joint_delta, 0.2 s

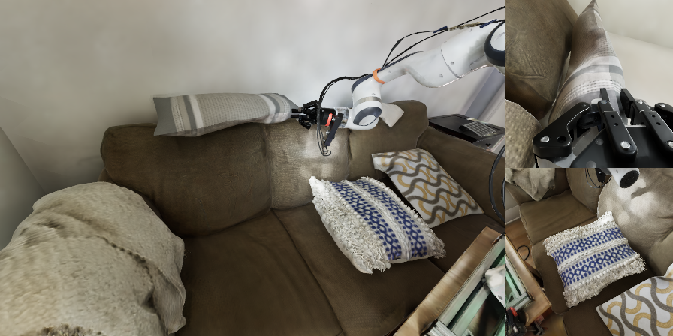R joints -30 52 23 -89 93 113 -66, 782 66 633, 54 84 4, -20 8 98, 22. Camera 148 672 937, 69 -45 -57, -51 -86 6

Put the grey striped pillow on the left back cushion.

R500529498524491481498478
